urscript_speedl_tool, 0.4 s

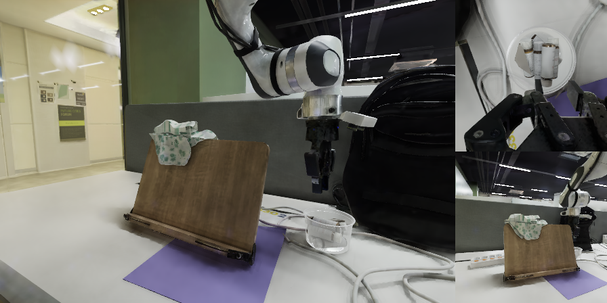R 233 151 538, 3 100 -5, -68 -1 -73, 38. Camera 298, 0 12 99, 100 -2 0

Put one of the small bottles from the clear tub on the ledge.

speedl(in_tool([-0.001, 0.000, 0.000, 0.00, 0.00, 0.00]), a=5)
rq_move(145)
